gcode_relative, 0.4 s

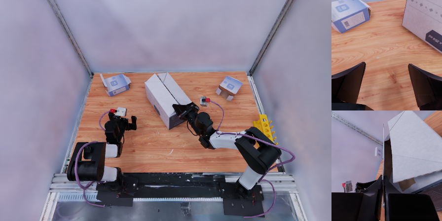R 364 28 190, 85 52 3, 31 -45 -84, 2. L 347 298 83, 97 -11 -20, -12 -99 -4, 87. Camera -146 34 953, 53 5 -85, 6 -100 -2

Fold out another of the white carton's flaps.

T1 G91 G1 X-6.0 Y-24.6 Z12.9 A11.5 B8.2 C-2.9 S0.0
